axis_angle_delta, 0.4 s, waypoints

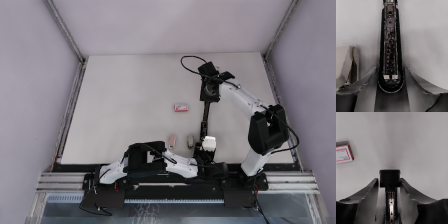R 360 -169 132, 46 -6 -88, -12 -99 1, 27. L 167 -144 22, 94 -13 -30, -13 -99 0, 38. Camera -167 -6 957, 49 3 -87, 0 -100 -3

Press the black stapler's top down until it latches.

right position: -6.4 0.7 2.4; rotation: 0.15 0.99 -0.01 8.4; gripper: 2.0
left position: 0.1 0.0 0.0; rotation: -0.95 0.23 0.21 0.1; gripper: 0.0
